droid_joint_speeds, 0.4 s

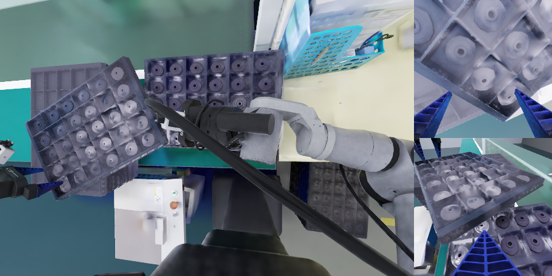R joints -62 -29 60 -103 -66 32 -98, 343 213 241, 12 92 -37, 99 -13 0, 0. L joints 54 97 44 -63 118 89 148, 169 620 256, 2 -21 -98, -33 -93 19, 103. Camera 295 -2 721, -1 20 -98, -1 -98 -20

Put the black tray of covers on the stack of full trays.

[-0.13, 0.10, 0.01, 0.30, -0.30, -0.05, -0.28, 1.00, -0.20, -0.06, -0.07, 0.02, -0.12, 0.07, -0.02, 0.00]
